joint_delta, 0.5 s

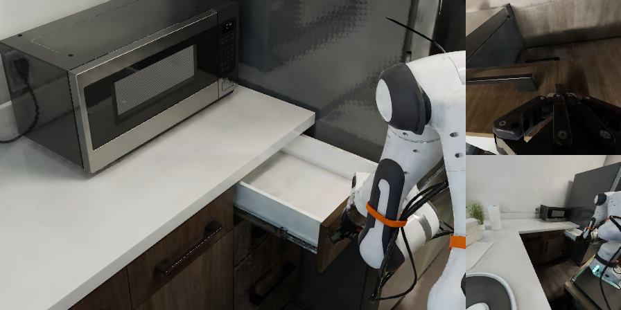R joints -43 35 -13 -141 -30 209 0, 372 -404 -100, 37 -31 -88, 40 91 -15, 0. Camera 65 723 909, 39 -73 -56, -88 -47 0

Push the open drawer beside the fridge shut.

R521559534598543514465501
